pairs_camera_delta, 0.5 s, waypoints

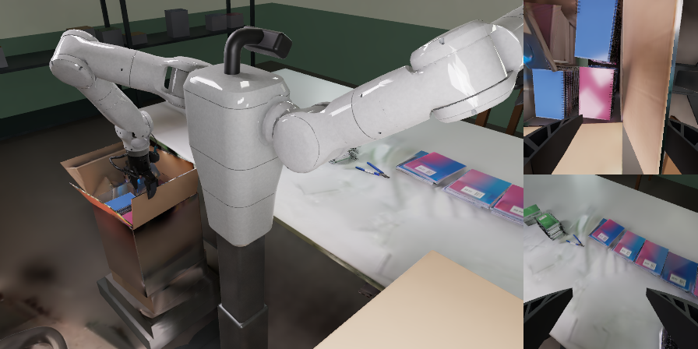R 546 -170 918, 16 40 90, 96 14 -24, 89. L -424 60 1404, -6 83 56, 76 40 -51, 90. Camera 779, 0 -86 -52

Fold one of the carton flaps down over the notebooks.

R: position x=+0 y=+0 z=+0 rotation rx=+0.0 ry=+0.0 rz=+0.1 grip=+1 | L: position x=-26 y=-6 z=+21 rotation rx=+0.2 ry=+0.1 rz=+0.3
